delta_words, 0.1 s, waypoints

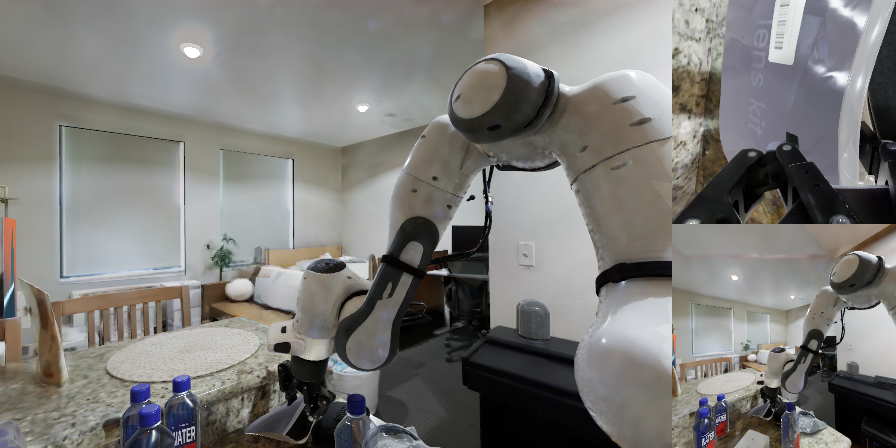R -82 393 687, -19 94 28, 78 31 -54, 45. Camera 458, 0 -1 100, 100 1 0

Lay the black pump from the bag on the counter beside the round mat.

R left 1 down 2 near 1 ccw 1 close 1
